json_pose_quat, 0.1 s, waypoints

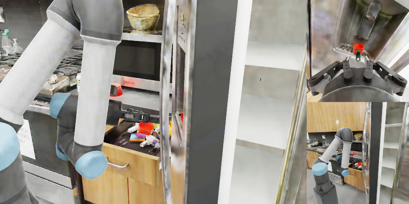R 390 -167 155, 52 -84 -15, -75 -54 38, 48. Camera -221 -554 496, 78 51 -37, 55 -84 0
{"arm": {"position": [0.390, -0.167, 0.155], "rotation": [0.423, 0.722, -0.229, 0.497], "gripper": 0.048}}

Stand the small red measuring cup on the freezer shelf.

{"arm": {"position": [0.390, -0.166, 0.155], "rotation": [0.424, 0.724, -0.234, 0.491], "gripper": 0.008}}
